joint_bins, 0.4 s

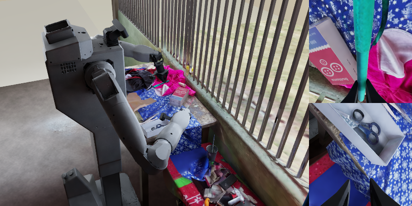R joints -20 -62 45 117 12 17 62, 397 -148 280, -8 59 -80, 60 67 44, 26. L joints 47 69 -62 -109 -37 -29 62, 550 309 329, 27 -12 -96, -31 93 -20, 10. Camera -240 -1430 1437, 31 76 -56, 93 -38 0

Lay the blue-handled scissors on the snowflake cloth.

117 143 148 151 164 129 159 77 126 138 131 121 134 133 120 0
